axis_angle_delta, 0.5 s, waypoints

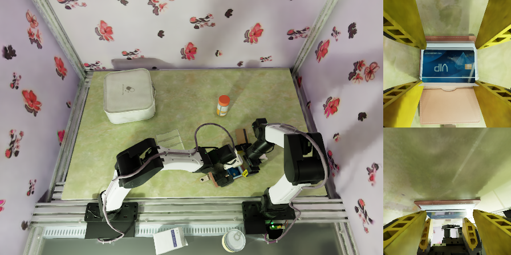R 191 -214 23, -18 46 -87, -93 -36 1, 80. L 169 -147 16, 16 -44 -88, -94 -35 0, 84. Camera -170 0 972, 50 -1 -87, -1 -100 0

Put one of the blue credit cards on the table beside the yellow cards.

right position: -0.1 0.5 0.7; rotation: 0.94 0.23 -0.23 2.2
left position: 0.0 0.1 0.1; rotation: -0.01 0.26 -0.96 0.5; gripper: 8.1
